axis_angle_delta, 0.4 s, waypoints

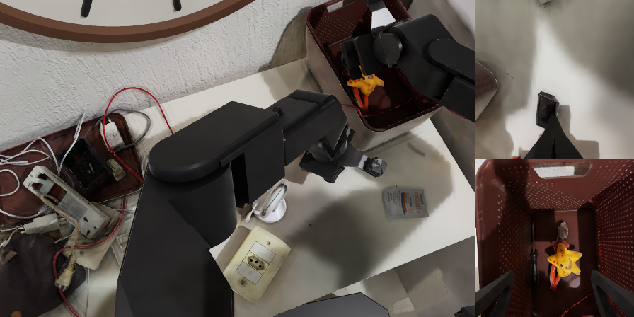R 676 -191 155, 50 4 -86, 18 -98 6, 84. L 518 -103 24, -4 -24 -97, -77 62 -12, 0. Base. Camera 237 136 834, 38 -7 -92, -19 -98 0

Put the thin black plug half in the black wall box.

right position: 0.1 0.4 0.9; rotation: 0.48 -0.74 0.47 1.0; gripper: 8.5
left position: -0.3 0.3 0.0; rotation: 0.91 -0.34 -0.22 1.7
base: 0.0 0.0 0.0
